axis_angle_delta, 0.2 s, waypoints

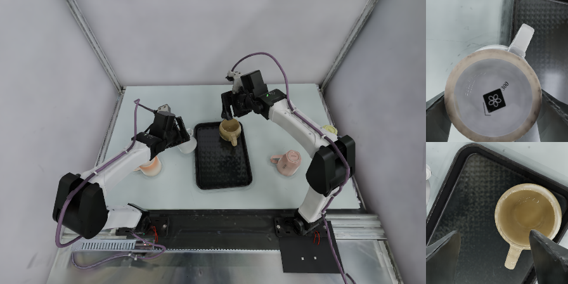R 406 -35 202, 53 53 -67, 54 -81 -21, 61. L 335 171 123, 70 -12 -70, 17 -93 33, 66. Camera -119 12 854, 51 2 -86, 1 -100 -2

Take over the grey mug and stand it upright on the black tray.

right position: -1.6 -0.3 5.5; rotation: 0.89 0.31 -0.33 28.1; gripper: 6.2
left position: 0.1 -4.6 9.2; rotation: -0.97 -0.24 -0.03 26.8; gripper: 2.6
